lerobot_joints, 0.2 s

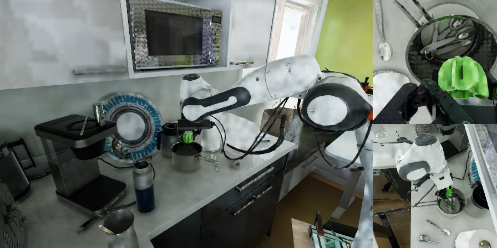R joints -6 22 -12 -90 -8 125 46, 692 -239 177, 17 -26 -95, 86 51 2, 57. Camera 331 525 586, 41 -84 -36, -90 -43 -1
{"j1.pos": -6.2, "j2.pos": 21.9, "j3.pos": -11.6, "j4.pos": -89.9, "j5.pos": -8.2, "j6.pos": 125.3, "j7.pos": 46.2, "grip.pos": 66}

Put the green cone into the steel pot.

{"j1.pos": -8.2, "j2.pos": 27.7, "j3.pos": -11.4, "j4.pos": -86.2, "j5.pos": -7.6, "j6.pos": 127.5, "j7.pos": 42.8, "grip.pos": 20}
